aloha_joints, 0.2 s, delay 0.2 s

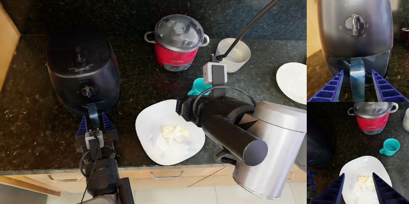R joints -80 -76 34 -137 -72 89 -9, 412 -145 265, 72 16 -68, 7 -99 -15, 55. L joints -24 27 -60 -123 -61 90 18, 433 128 119, 98 21 -2, 21 -98 -7, 55. Camera 147 2 741, 47 -10 -88, -5 -100 8
[-0.415, 0.477, -1.043, -2.152, -1.069, 1.563, 0.310, 0.53, -1.400, -1.318, 0.591, -2.393, -1.264, 1.559, -0.158, 0.53]

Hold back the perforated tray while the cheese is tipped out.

[-0.376, 0.475, -1.059, -2.192, -1.103, 1.560, 0.323, 0.55, -1.400, -1.318, 0.591, -2.393, -1.264, 1.559, -0.158, 0.52]
